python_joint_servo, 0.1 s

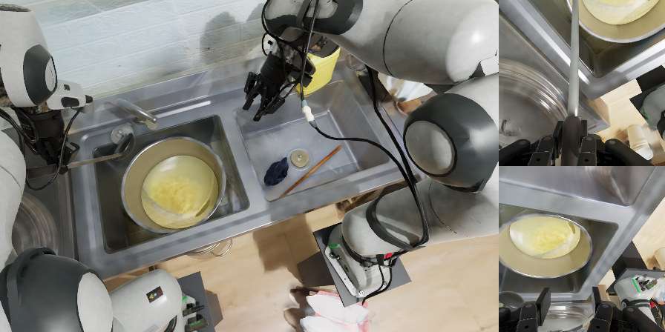R joints -4 -4 10 -130 40 106 64, 422 -108 493, -28 58 -77, -95 -28 13, 50. L joints 12 -16 -10 -127 17 92 36, 375 399 564, -33 31 -89, -61 -79 -5, 23. Camera -31 50 1196, 38 -13 -92, -32 -95 0
right.servo_j([-0.078, -0.070, 0.178, -2.268, 0.705, 1.846, 1.110])
right.gripper.move(0.050)
left.servo_j([0.214, -0.274, -0.183, -2.213, 0.294, 1.605, 0.636])
left.gripper.move(0.023)

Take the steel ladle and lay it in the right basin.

right.servo_j([-0.072, -0.046, 0.177, -2.242, 0.695, 1.834, 1.135])
left.servo_j([0.092, -0.446, -0.289, -2.298, 0.334, 1.630, 0.684])
left.gripper.move(0.000)
